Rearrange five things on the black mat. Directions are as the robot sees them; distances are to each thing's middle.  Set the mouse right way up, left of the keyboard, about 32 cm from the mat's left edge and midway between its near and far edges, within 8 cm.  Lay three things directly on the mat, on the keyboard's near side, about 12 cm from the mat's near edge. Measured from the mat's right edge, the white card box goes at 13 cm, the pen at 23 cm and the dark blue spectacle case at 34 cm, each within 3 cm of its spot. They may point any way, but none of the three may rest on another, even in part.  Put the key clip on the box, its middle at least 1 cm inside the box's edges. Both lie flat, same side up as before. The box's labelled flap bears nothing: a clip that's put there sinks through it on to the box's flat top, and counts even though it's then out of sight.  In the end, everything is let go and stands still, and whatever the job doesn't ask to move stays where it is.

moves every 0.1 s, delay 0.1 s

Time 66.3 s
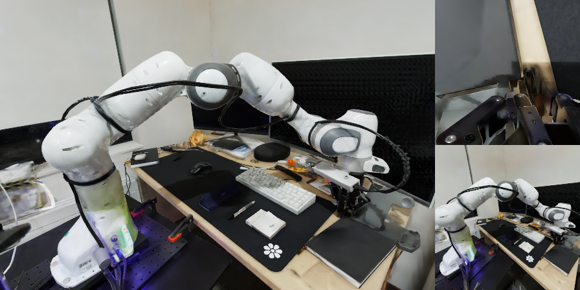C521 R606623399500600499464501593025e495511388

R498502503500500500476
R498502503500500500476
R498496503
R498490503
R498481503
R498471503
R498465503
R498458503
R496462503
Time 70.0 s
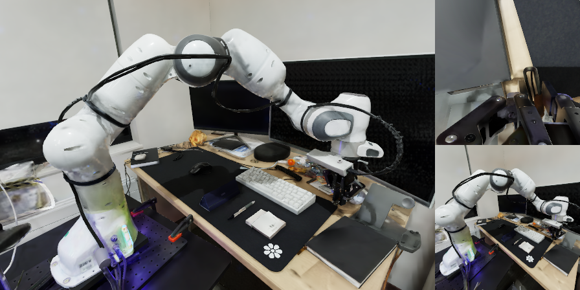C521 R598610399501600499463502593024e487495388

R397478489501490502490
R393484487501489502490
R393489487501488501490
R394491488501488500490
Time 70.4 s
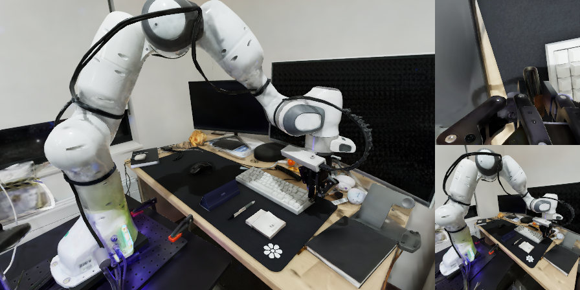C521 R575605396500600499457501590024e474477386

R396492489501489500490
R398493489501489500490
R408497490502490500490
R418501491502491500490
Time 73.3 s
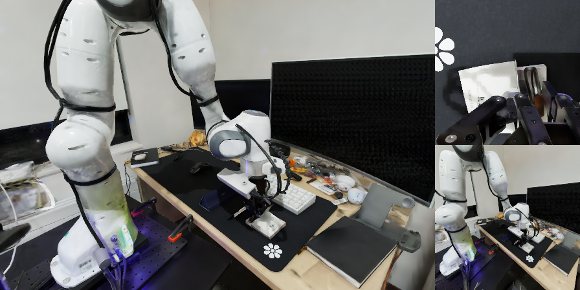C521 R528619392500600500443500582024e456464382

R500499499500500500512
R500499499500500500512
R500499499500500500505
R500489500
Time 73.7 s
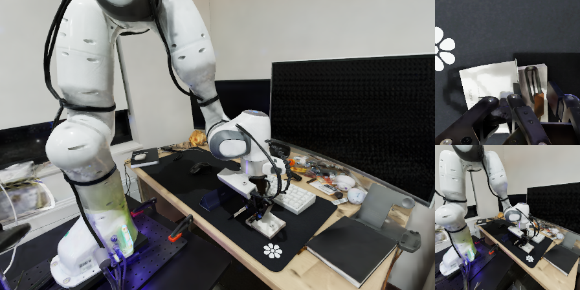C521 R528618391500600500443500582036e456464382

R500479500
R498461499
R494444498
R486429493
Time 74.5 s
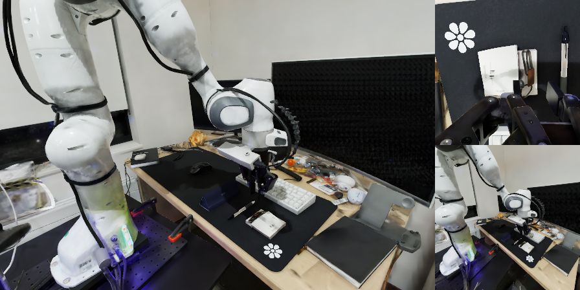C521 R528594390500600502442499581036e436456375

R468458484498502501500
R474474488498502501500
R480486492498503501500
R485495493498503501500
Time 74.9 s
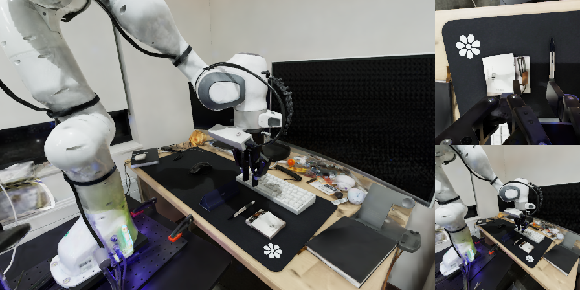C521 R523582387501600502441499581036e422454371

R488499494498503501500
R489500494498502501500
R490500494498502501500
R491499496
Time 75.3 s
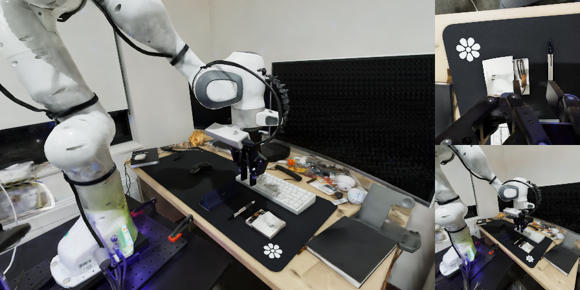C521 R522581386501600501442499581036e420454370

R494498498
R496498501
R498499503
R500500503
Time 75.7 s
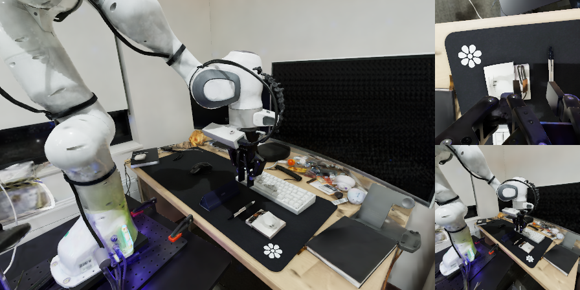C521 R520581385500600500443500582036e418454369

hold
hold
hold
hold
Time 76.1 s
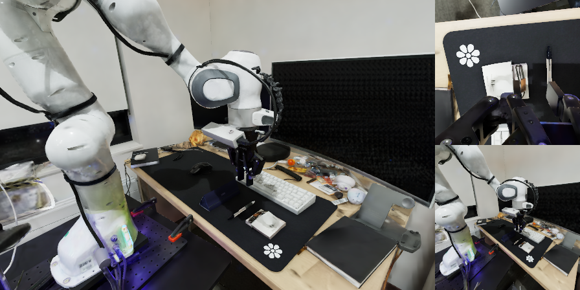C521 R519581386500600500443500582036e418454369

hold
hold
hold
hold
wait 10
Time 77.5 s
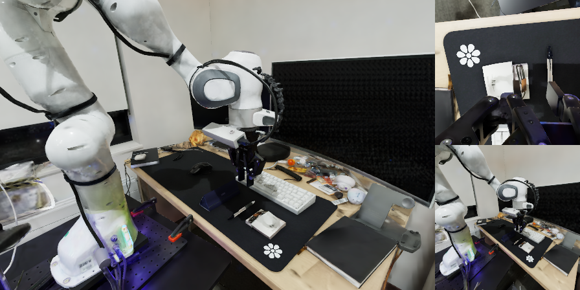C521 R520581386500600500443500582036e418454369

hold
hold
hold
hold
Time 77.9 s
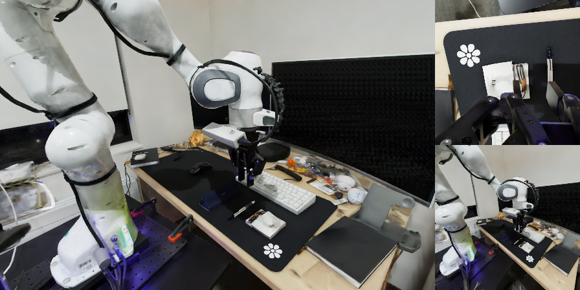C521 R520581386500600500443500582036e418454369

done
